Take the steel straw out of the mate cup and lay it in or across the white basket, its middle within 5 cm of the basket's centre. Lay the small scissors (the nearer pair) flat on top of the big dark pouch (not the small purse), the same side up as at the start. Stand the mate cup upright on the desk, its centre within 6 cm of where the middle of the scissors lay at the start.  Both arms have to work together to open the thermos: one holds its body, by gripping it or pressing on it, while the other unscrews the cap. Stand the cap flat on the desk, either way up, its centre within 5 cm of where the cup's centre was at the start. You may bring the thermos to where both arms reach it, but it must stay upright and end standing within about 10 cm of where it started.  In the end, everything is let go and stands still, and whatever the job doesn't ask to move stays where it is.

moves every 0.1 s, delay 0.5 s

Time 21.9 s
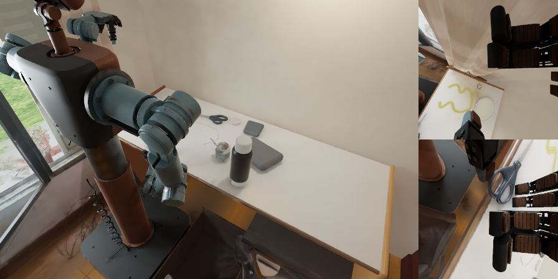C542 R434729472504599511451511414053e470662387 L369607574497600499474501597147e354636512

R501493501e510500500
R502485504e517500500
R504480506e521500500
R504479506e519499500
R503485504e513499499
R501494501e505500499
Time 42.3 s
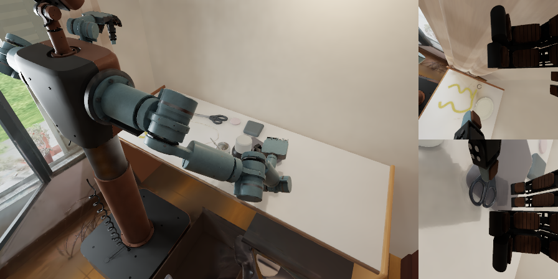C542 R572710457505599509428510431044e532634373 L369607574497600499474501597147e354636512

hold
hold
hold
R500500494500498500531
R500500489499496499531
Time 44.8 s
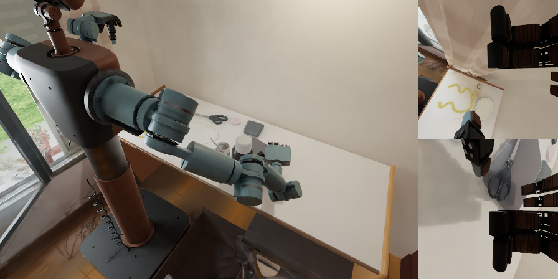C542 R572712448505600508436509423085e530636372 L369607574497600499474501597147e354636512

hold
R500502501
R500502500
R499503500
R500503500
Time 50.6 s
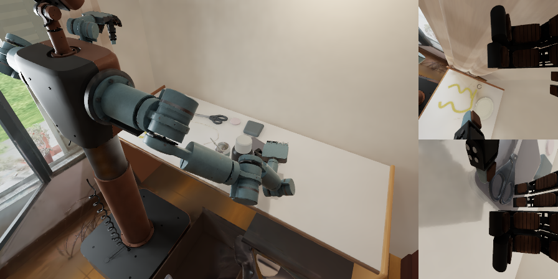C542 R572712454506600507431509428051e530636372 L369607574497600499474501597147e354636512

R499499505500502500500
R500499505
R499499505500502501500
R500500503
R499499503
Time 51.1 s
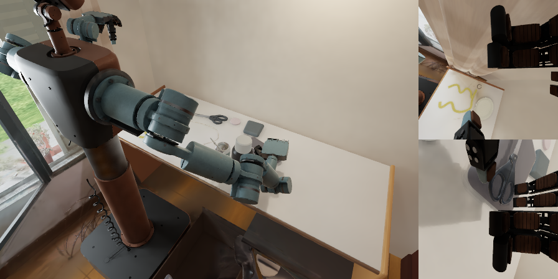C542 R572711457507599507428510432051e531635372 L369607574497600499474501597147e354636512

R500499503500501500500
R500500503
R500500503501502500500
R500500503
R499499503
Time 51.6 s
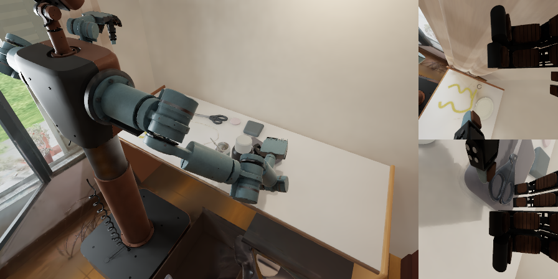C542 R572711459507600507426509434051e530635373 L369607574497600499474501597147e354636512

R499499503500501501500
R500500502
R500500502
R501499502500501499500
R500499503
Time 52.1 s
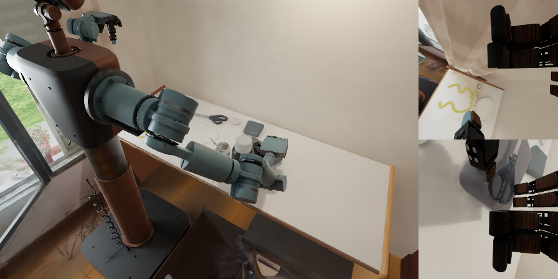C542 R572710460507599507424510436051e530636373 L369607574497600499474501597147e354636512

R499500503500501501500
hold
hold
hold
hold
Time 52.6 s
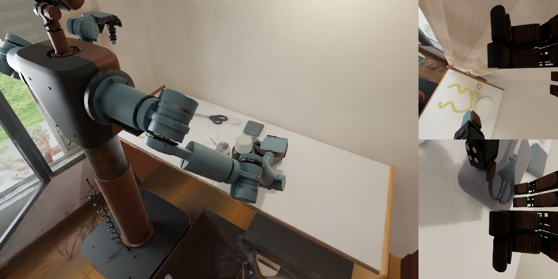C542 R573710461507599507423510437051e530636373 L369607574497600499474501597147e354636512

hold
R501505502e497504504
R501512505e490512513
R500513506e489513514
R498507503e494507507
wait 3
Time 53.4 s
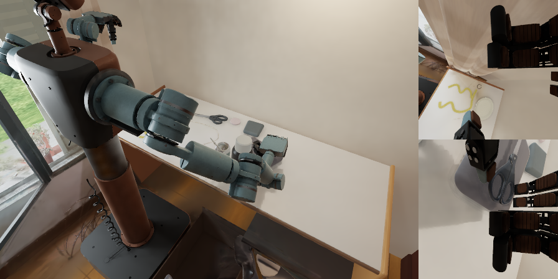C542 R573712463506600508422509438051e529637375 L369607574497600499474501597147e354636512

hold
R500500500500500500532
R500500500500500500532
R501500500500500500513
hold
hold
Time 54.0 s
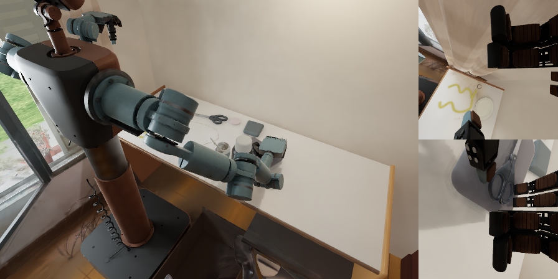C542 R573714464506600507423509437051e527640378 L369607574497600499474501597147e354636512

hold
R500498500500500500516
R500496500500500500516
R500492500500500500534
R500489500500500500529
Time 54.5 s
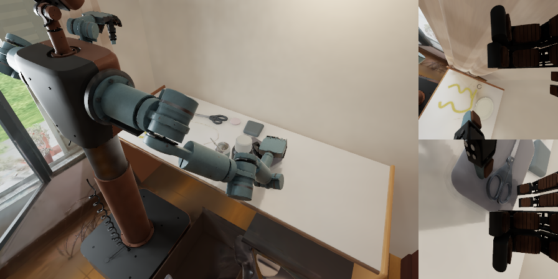C542 R573714464506600507422509438070e527639377 L369607574497600499474501597147e354636512

R501493500500500500513
R501498500
hold
hold
R500498500e501498499
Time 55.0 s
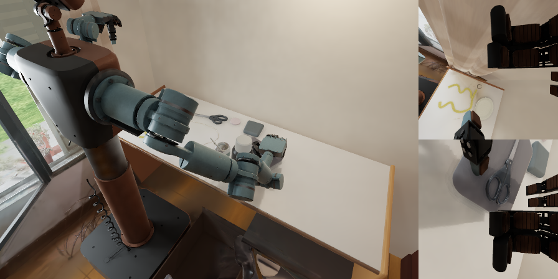C542 R572711464506600507423509437110e528638376 L369607574497600499474501597147e354636512

R501492501e505493496
R501485502499500501500e510486492
R500477502e514479488
R498469502500498501500e516475485
R495463502500497502500e515471481
R490458502500497501500e513470478
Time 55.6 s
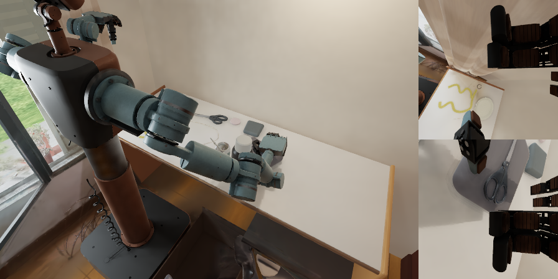C542 R572710464506600507423509437111e531634374 L369607574497600499474501597147e354636512

R486455501501496500500e511471477
R482454500501495500500e507472476
R481456499501495499500e504476477
R481462499502496499500e502481480
R485471498501497499500e500486485
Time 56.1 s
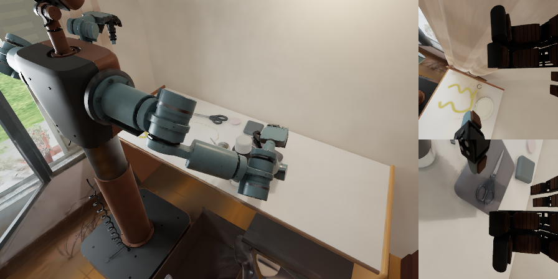C542 R570694465504600505425507434111e537622366 L369607574497600499474501597147e354636512

R490482499501498500500e500491490
R497492500e500497496
hold
hold
hold
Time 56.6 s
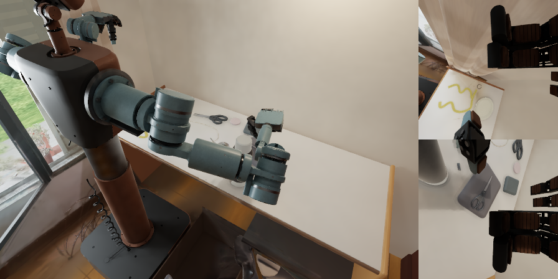C542 R560673465506600507431509428111e540611356 L369607574497600499474501597147e354636512

hold
R499499502e500501501
R496496508503500498500e501503506
R492492516506501496500e501507512
R488490522508502496500e501511517
R487488524510504496500e500514521
R488489523510507495500e498517525
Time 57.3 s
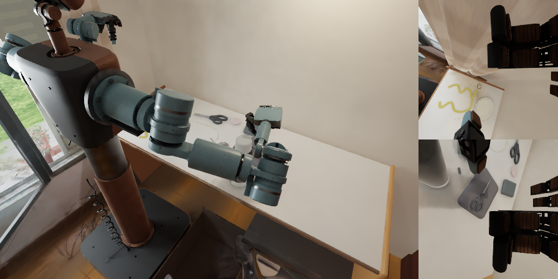C542 R559671465506599508431510428111e540611356 L369607574497600499474501597147e354636512

R490492519509510495500e496519527
R492496513507513495500e494520528
R494501505504516496500e492521528
R495508498501517497500e490521527
R495512492498518497500e488520526
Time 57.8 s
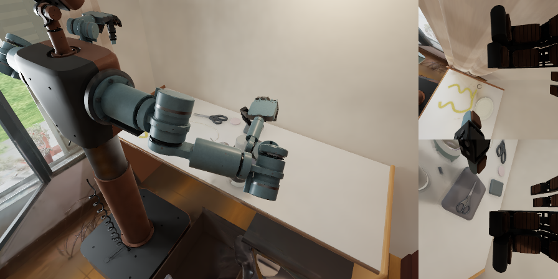C542 R555663477519595524427530439111e539617365 L369607574497600499474501597147e354636512

R495515487496518497500e487519524
R493516484495516498500e487516521
R493515484494513498500e489513516
R494511487494509499500e491509511
R495507492497505500500e495505506
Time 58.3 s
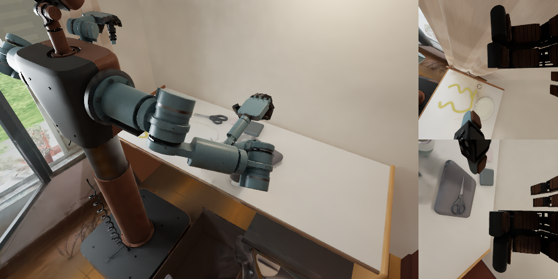C542 R554665476535592519416539463111e536626377 L369607574497600499474501597147e354636512

R497503497e498502503
hold
hold
hold
hold
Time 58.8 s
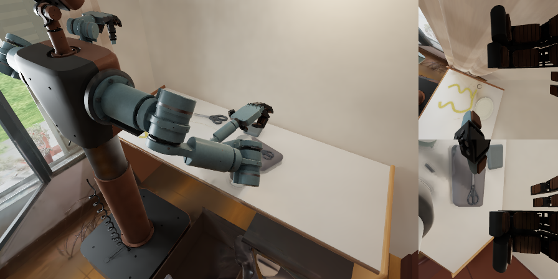C542 R552671469540592503411540479111e531632385 L369607574497600499474501597147e354636512

R500502501499501500500e499501503
R498509505497502500500e495504509
R495518510494502500500e490508516
R492524513491503500500e484510522
R489529516489505500500e478513527
R484531518489506500500e471514532
R479530519488506500500e466514534
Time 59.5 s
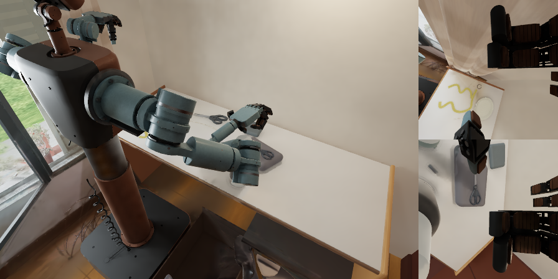C542 R551673470540592500410539480111e528634389 L369607574497600499474501597147e354636512

R475528519488506501500e461512534
R470525518489507502500e457510533
R465521515489507503500e453508531
R462516513490507504500e451504528
R460511511491507504500e450501525
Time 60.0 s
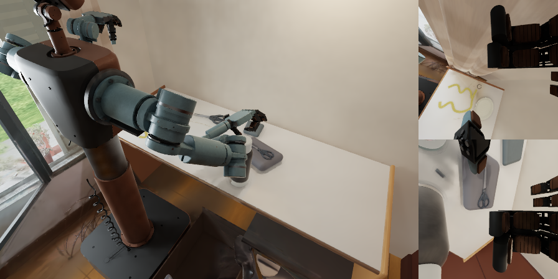C542 R544689478539589474408535482111e514640404 L369607574497600499474501597147e354636512

R460507509493507505500e451499520
R461504506494506506500e455497516
R464502503495505506500e461495512
R469500502496505505500e467495509
R477499501498503504500e475495506
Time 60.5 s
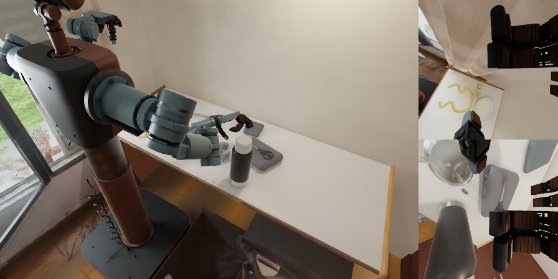C542 R527699484528583452404526489111e491642418 L369607574497600499474501597147e354636512

R486499501499501502500e488498502
R495501499e494499501
hold
hold
hold
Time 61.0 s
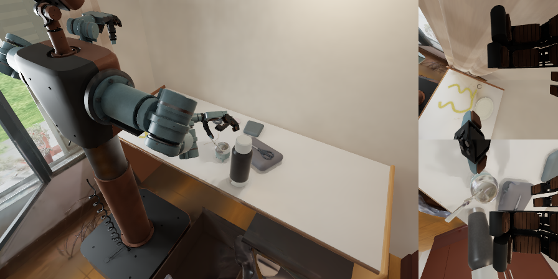C542 R511700486517581444402517494111e475641423 L369607574497600499474501597147e354636512

hold
R501506497500499501500e505503498
R505520488499497502500e518509491
R508533477498496504500e530515483
R509535471499495505500e536516477
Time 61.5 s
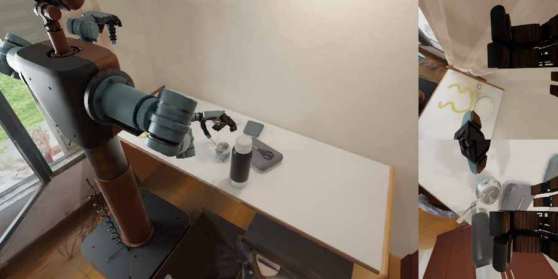C542 R510700485516581443401516495111e476642422 L369607574497600499474501597147e354636512

R507529471500496506500e535514476
R506518479500498504500e523509483
R503507491e509503493
R501502498
hold
hold
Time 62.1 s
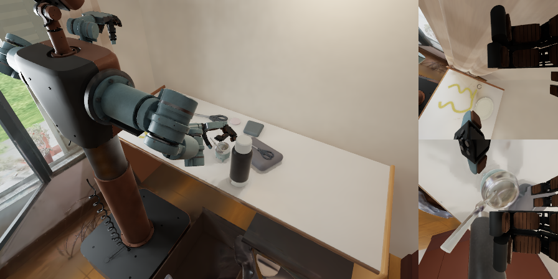C542 R513714475514582444401509487111e484646417 L369607574497600499474501597147e354636512

hold
R499500500500500500492
R500500500500500500492
R500500500500500500484
R500500500500500500484
R500500500500500500484
R500500500500500500484
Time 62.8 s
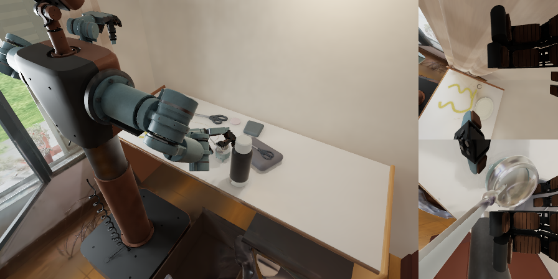C542 R514716473513582444401507487106e489648413 L369607574497600499474501597147e354636512

R500500500500500500484
R500500500500500500484
R500500500500500500484
R500500500500500500492
R500500500500500500492
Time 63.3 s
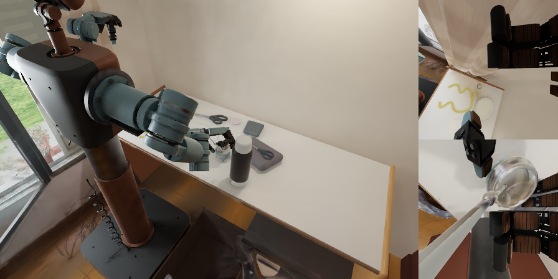C542 R514716473513582444401507487077e489648413 L369607574497600499474501597147e354636512

R500500500500500500492
hold
hold
hold
R500493500e506498500
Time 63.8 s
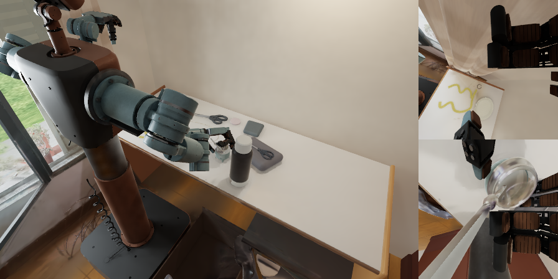C542 R514716473513582444401507487076e490648413 L369607574497600499474501597147e354636512

R500478500e514495501
R500475501e515494501
R500487502e507497500
R500497501
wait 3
R495500507501497500490e499499501
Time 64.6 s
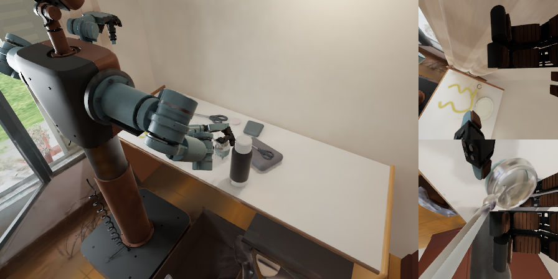C542 R513709472513582444401507487076e493646414 L369607574497600499474501597147e354636512

R480498525503488501490e496498505
R458495546505477502490e492495510
R435492560506468502490e487493514
R414490563506461501490e483491516
R397491555505456500490e482489517
R388494539502454498490e482488517
R389498519500455496490e482488515
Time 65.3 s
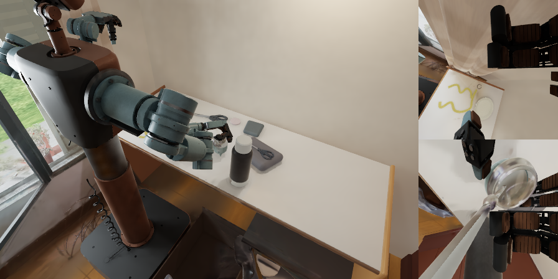C542 R505708483521584450405506470076e491645416 L369607574497600499474501597147e354636512

R399503502498459495490e484489513
R418507490497465494490e486491510
R442508487497474495490e489493508
R468506490498485496490e493495505
R488501496499495498490e497498502
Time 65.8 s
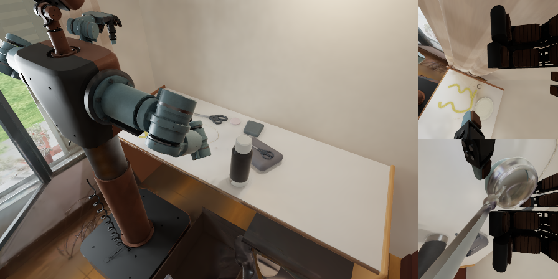C542 R450705507548586485456509411076e483641423 L369607574497600499474501597147e354636512

hold
hold
hold
hold
R500508500e496503498
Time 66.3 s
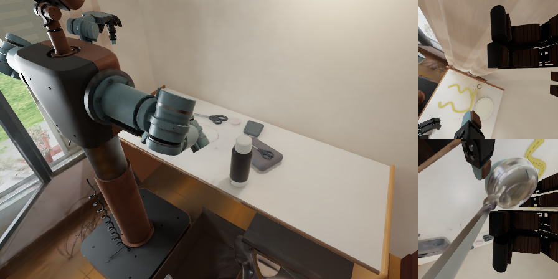C542 R424709502558581503496506400076e477637427 L369607574497600499474501597147e354636512

R500522500e488509494
R501524500e487510493
R501511500e493505496
R500502500
hold
hold
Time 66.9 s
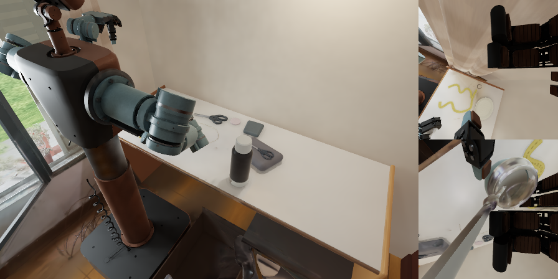C542 R424712503557582502495506400076e476638427 L369607574497600499474501597147e354636512

hold
R501500500500500500540 L500500500500500500460
R501500500500500500540 L500500500500500500460
R500500500500500500540 L500500500500500500462
R500500500500500500523 L500500500500500500469
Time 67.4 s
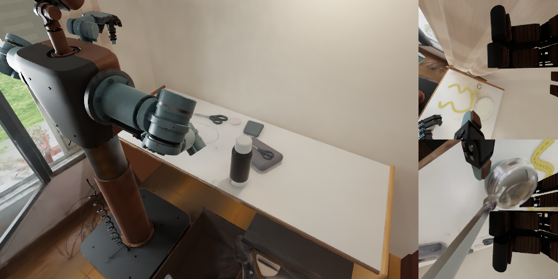C542 R423716502557582502496506400076e473640425 L369607574497600499474501597147e354636512

R500500500500500500511 L500500500500500500494
hold
hold
hold
hold
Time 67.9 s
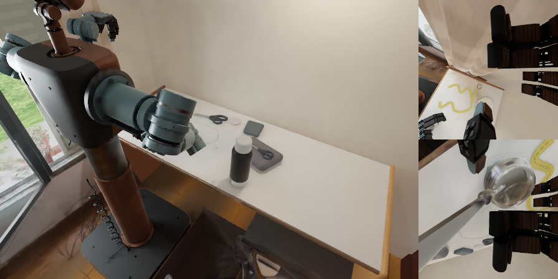C542 R423716502557582502496506400121e473640425 L369607574497600499474501597067e354636512

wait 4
R496495501e499499501
R487482502501500500500e497495504
R477468501e495490507
R472462499e494488509
R473465496e493489508
R481477496e495493505
R492490498e499497502
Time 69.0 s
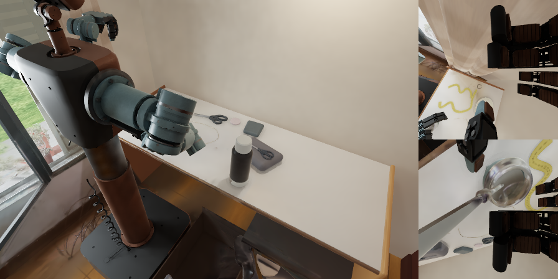C542 R421713503558581503496507400122e473639426 L369607574497600499474501597069e354636512

R498498500
hold
hold
hold
hold
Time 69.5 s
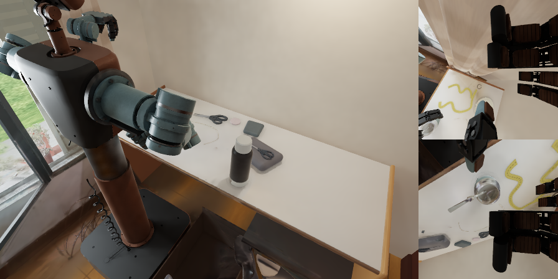C542 R411698502558582504496507400123e470635429 L369607574497600499474501597069e354636512

R502498500500501501500e503500500
R506492501501504503500e506503498
R513483502503508506500e510507495
R522476503506512509500e515510492
R534469504507517511500e519513488
R549464503508521512500e522516484
R565462500509526513500e524518480
R582462493509531513500e525519476
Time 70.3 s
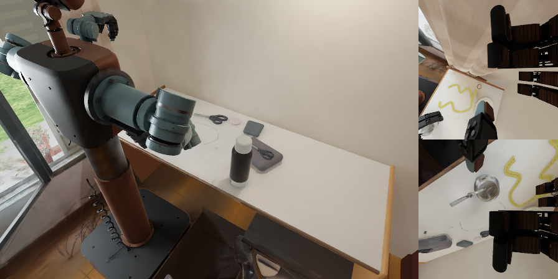C542 R414694503554584502489509401123e473636427 L369607574497600499474501597069e354636512

R596464482509535513500e526519472
R608468469509538512500e526518469
R614474454508540511500e525517466
R613480439507541510500e524515464
R604486427506541509500e521513464
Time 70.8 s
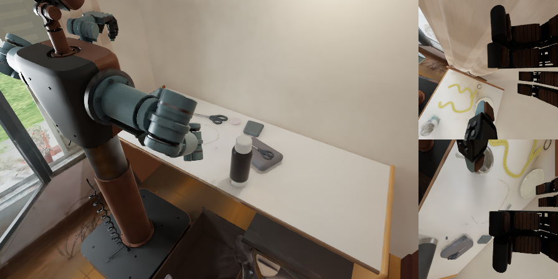C542 R444674503534594498445518418123e484644418 L369607574497600499474501597069e354636512

R591490419505539508500e518511464
R575494418505535507500e516508466
R558496423505531506500e513506470
R541497434503526505500e510504476
R527499450502519504500e507502483
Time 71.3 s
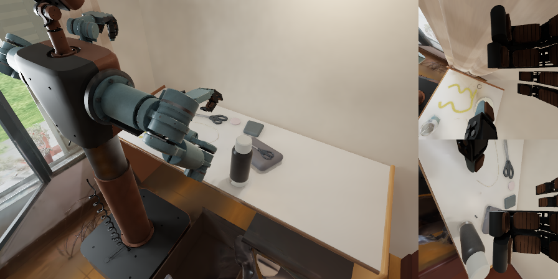C542 R503660476513599496402512482123e496652402 L369607574497600499474501597069e354636512

R514499471502511502500e504501489
R505500489501504500500e501501495
hold
hold
hold
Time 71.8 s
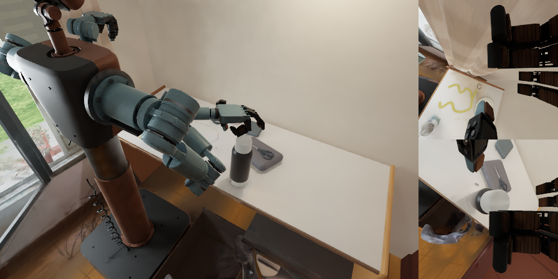C542 R531657439500600499406501535123e503655388 L369607574497600499474501597069e354636512

hold
L501502500501501502500e499502498
L505508501502502507500e496509493
L510517502503504513500e493516487
L516526501505508518500e489523480
L523534497506511522500e484528473
L530541492507514525500e481530467
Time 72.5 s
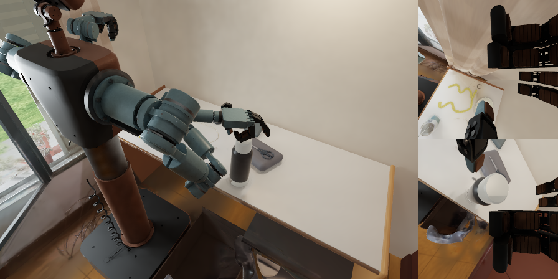C542 R533657436500600500408500539123e504656386 L370608574495600500475499597070e353639510

L537546484508517526500e478530462
L543550474509520526500e475528457
L547552464509523524500e473524455
L549553453508525521500e472519455
L547551444507526518500e472514456
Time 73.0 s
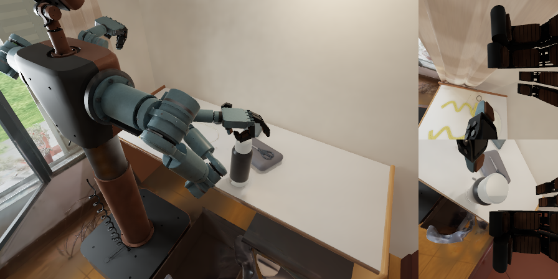C542 R533657436500600500408500539123e504656386 L382623573459589517499481598070e345650497

L543546438506525514500e474509458
L537539438504523510500e477505463
L530530443503519507500e481502469
L521521455502514504500e486500477
L511512472501509502500e491500487
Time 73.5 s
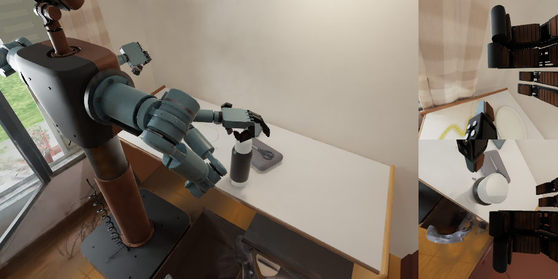C542 R533657436500600500408500539123e504656386 L405646553443565551546473585070e334660479

L504505490500503500500e496500495
L501501498
hold
hold
hold
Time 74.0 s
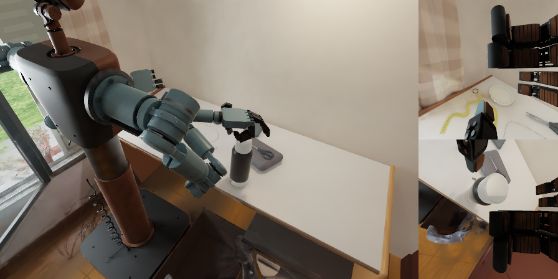C542 R533657436500600500408500539123e504656386 L419660527456555571573475564070e325662464

Le500500499
L501501498501500499500e499499494
L504503495502501498500e498498486
L505507492502502499500e498496480
L507510487502503499500e498494475
L509514482501505499500e497492472
L510520476501507500500e497490470
